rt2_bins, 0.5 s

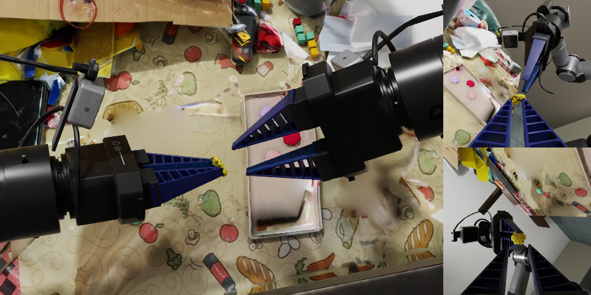R 325 -40 174, 2 90 -43, -67 -30 -68, 32. L 325 -2 161, 3 -99 -15, -68 -13 73, 17. Camera 137 27 827, 30 -6 -95, -20 -98 0

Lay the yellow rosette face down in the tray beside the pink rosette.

0 128 133 126 129 128 128 173 129 128 128 128 127 127 249
